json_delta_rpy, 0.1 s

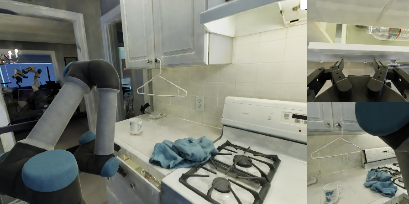R 336 192 -108, 46 -17 -87, -13 -98 12, 69. Camera -85 -446 443, 74 64 -21, 65 -76 -6

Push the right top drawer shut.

{"arm": {"position": {"x": 3.8, "y": -0.9, "z": -0.8}, "rotation": {"roll": 0.0, "pitch": -0.6, "yaw": 0.1}, "grip": 0.82}}
